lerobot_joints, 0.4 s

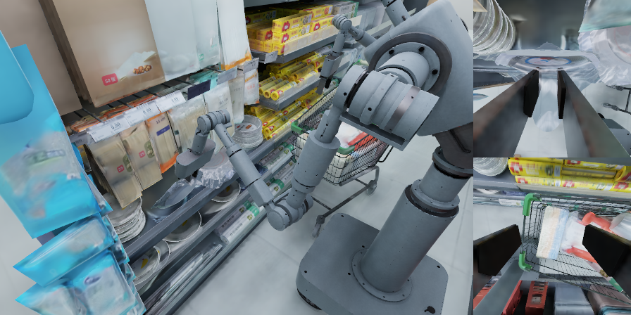R joints 1 39 55 -122 69 113 47, 402 -372 317, 13 1 -99, 8 -100 0, 88. L joints -145 -85 98 -114 -3 101 -10, 527 455 180, 36 1 -93, 2 -100 0, 21. Camera -89 891 850, 52 -60 -61, -76 -65 0
{"right_j1.pos": 0.6, "right_j2.pos": 39.3, "right_j3.pos": 55.3, "right_j4.pos": -122.5, "right_j5.pos": 68.6, "right_j6.pos": 112.9, "right_j7.pos": 47.4, "right_grip.pos": 100, "left_j1.pos": -144.8, "left_j2.pos": -85.0, "left_j3.pos": 97.7, "left_j4.pos": -113.7, "left_j5.pos": -3.1, "left_j6.pos": 101.3, "left_j7.pos": -9.9, "left_grip.pos": 24}

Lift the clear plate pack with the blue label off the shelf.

{"right_j1.pos": 2.7, "right_j2.pos": 47.8, "right_j3.pos": 37.5, "right_j4.pos": -127.0, "right_j5.pos": 52.0, "right_j6.pos": 98.3, "right_j7.pos": 50.1, "right_grip.pos": 99, "left_j1.pos": -156.1, "left_j2.pos": -83.8, "left_j3.pos": 103.6, "left_j4.pos": -118.0, "left_j5.pos": -13.6, "left_j6.pos": 124.1, "left_j7.pos": -3.9, "left_grip.pos": 0}
